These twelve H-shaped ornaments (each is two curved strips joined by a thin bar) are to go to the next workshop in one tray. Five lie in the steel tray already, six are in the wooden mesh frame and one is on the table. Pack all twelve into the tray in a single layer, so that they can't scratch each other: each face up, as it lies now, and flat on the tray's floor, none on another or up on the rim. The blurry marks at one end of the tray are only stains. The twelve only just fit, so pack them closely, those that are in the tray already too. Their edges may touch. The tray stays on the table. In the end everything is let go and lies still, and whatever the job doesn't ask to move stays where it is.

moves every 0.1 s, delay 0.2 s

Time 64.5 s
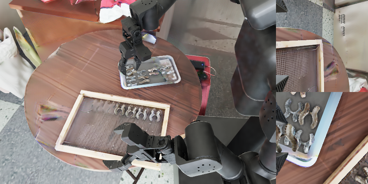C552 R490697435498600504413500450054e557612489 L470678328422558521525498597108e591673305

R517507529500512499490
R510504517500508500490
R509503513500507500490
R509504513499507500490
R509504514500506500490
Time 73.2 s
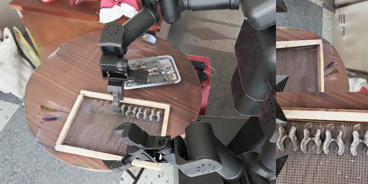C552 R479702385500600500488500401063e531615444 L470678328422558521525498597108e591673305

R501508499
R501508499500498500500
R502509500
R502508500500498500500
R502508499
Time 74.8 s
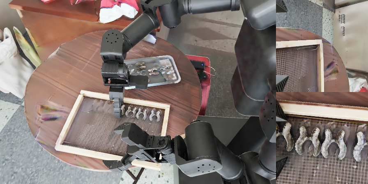C552 R479709384499600500493500400068e531618439 L470678328422558521525498597108e591673305

R501500500500500500483
R500500500500500500492
R500500500500500500492
R500500500500500500492
R500484500
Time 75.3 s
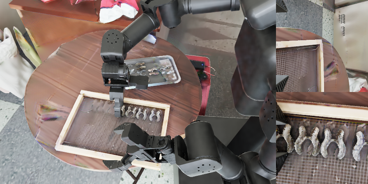C552 R479709384499600500493500400055e531617440 L470678328422558521525498597108e591673305

R500468500
R502469504499505500490
R507480510499510501490
R515488517499514500490
R521489520499516500490
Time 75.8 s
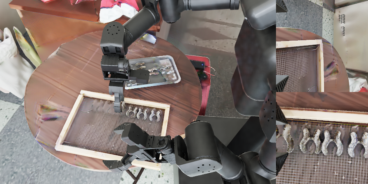C552 R480701386500600501488501401055e531615446 L470678328422558521525498597108e591673305

R523491522500517500490
R524492522499516500490
R524494522499516500490
R523495523499517499490
R524496523499517499490
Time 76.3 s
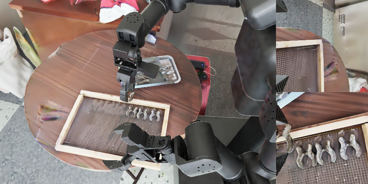C552 R490696397499600501459500409055e540617467 L470678328422558521525498597108e591673305

R524497524500517500490
R524499523500517500490
R523500522500516500490
R523502523500517500490e521496522
R523503523499517500490e522495521
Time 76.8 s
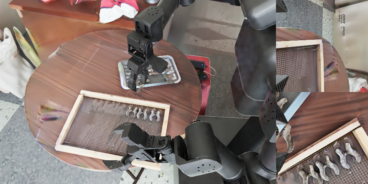C552 R502695411500600501430501429055e552617482 L470678328422558521525498597108e591673305

R524505524500517500490
R523506524500517500490
R524508522500516499490
R522508522500516499490
R514505513500510500490
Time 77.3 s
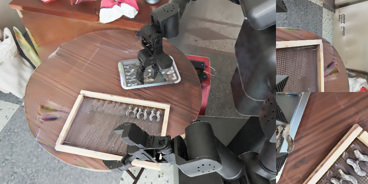C552 R512698422500600501413500451055e562617490 L470678328422558521525498597108e591673305

R512505510500508500490
R511505510499509500490
R510505510500508500490
R508504508500506500490
R507504506500505500490
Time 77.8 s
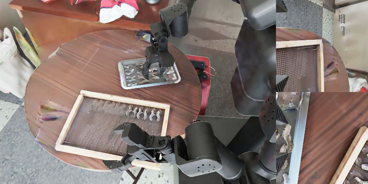C552 R519701429500600501405500470055e569617494 L470678328422558521525498597108e591673305

R506503506500505499490
R504502503499503500490
R503502503499503500490
R505503504500504500490
R503502503
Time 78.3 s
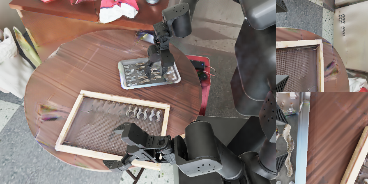C552 R522703432500600500403500477055e572617496 L470678328422558521525498597108e591673305

R503502502500502500490
R502502502
hold
hold
hold
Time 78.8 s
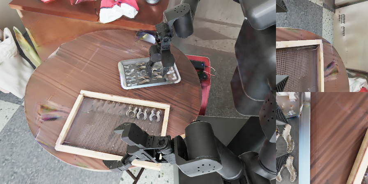C552 R523704433500600501402500481055e573618496 L470678328422558521525498597108e591673305

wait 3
R499503500
R499506500500499500490
R499506501
R500507501
R500508500
R501509500
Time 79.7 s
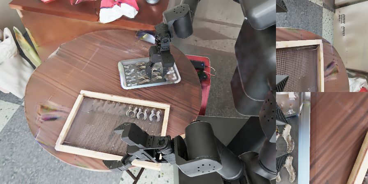C552 R523705433500600500402500481055e573618496 L470678328422558521525498597108e591673305

R501509500
R501508500
R500505500
hold
hold
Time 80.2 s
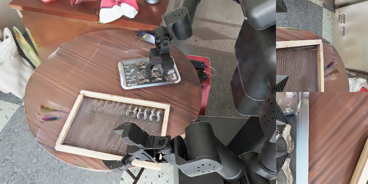C552 R523709433500600500402500481055e573619496 L470678328422558521525498597108e591673305

hold
hold
R500500500500499500514
R500500500500499500506
hold
hold
